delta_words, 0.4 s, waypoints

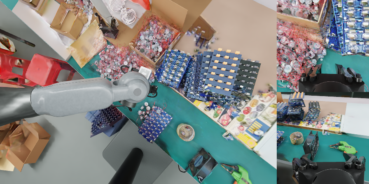R 160 508 -486, 32 59 74, 91 2 -40, 89. L -69 632 92, 8 98 19, 91 0 -41, 37. Camera 719, -21 97 9, 98 21 0

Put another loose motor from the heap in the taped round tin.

L left 19 down 29 away 27 ccw 1 open 1
